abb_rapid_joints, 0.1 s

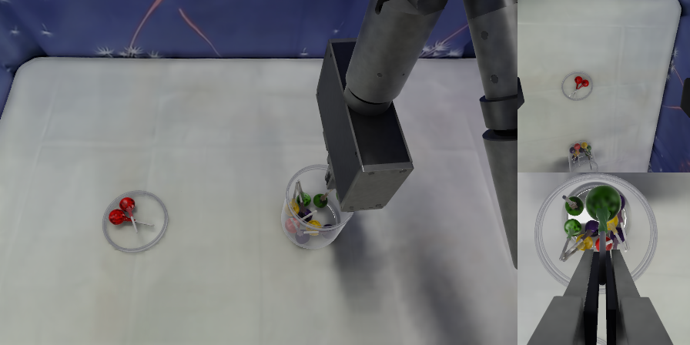R joints 156 -108 -102 -57 6 127 111, 485 -84 168, -4 -1 -100, -100 -6 4, 3. L joints 115 -107 91 94 -21 45 -86, 456 384 415, 28 -2 -96, 96 0 28, 80. Camera 279 29 601, 45 -4 -89, -3 -100 3
T_ROB_R: MoveAbsJ [156.5,-107.7,-102.1,-57.4,5.7,127.1,110.7], vmax, fine, tool0;
T_ROB_R: g_MoveTo 2.7;
T_ROB_L: MoveAbsJ [114.7,-107.1,91.1,94.2,-20.6,45.3,-86.3], vmax, fine, tool0;
T_ROB_L: g_MoveTo 80.0;

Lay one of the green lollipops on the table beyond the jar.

T_ROB_R: MoveAbsJ [158.6,-108.1,-101.3,-57.2,6.0,128.8,110.7], vmax, fine, tool0;
T_ROB_R: g_MoveTo 0.0;
T_ROB_L: MoveAbsJ [114.7,-107.2,91.0,94.6,-20.7,45.0,-86.3], vmax, fine, tool0;
